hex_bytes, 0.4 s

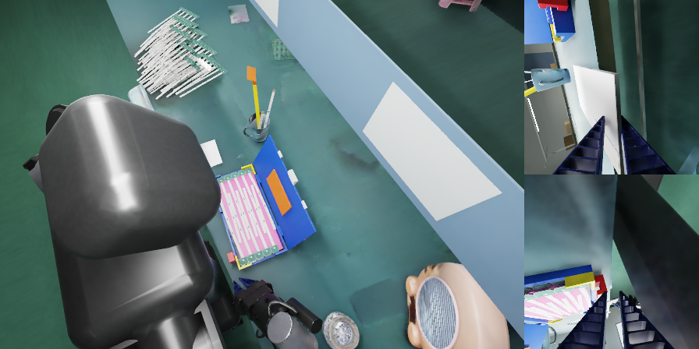R -77 895 38, -50 77 41, -82 -28 -50, 18. L -369 967 479, 85 47 23, -45 88 -13, 21. Camera 969, 0 91 42, 100 0 0

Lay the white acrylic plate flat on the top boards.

800800800800800800CE680765F768800800800FFF
